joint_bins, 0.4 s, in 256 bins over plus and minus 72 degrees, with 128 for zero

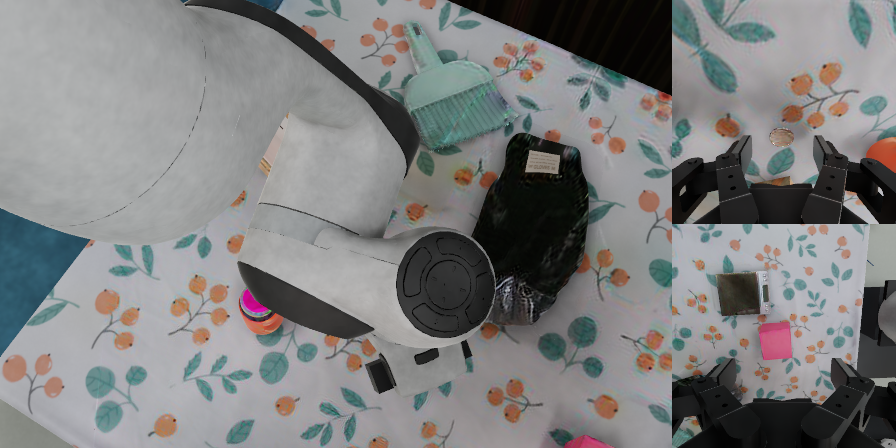R joints -1 -41 -1 -154 1 112 45, 321 -254 299, -2 3 -100, -100 3 3, 85. L joints 2 15 -25 -147 62 153 4, 398 92 30, 19 25 -95, -78 62 1, 55. Camera 171 -4 779, 35 21 -91, 50 -87 -1

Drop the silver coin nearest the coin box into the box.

128 128 128 128 128 128 128 255 145 131 116 127 97 135 165 164
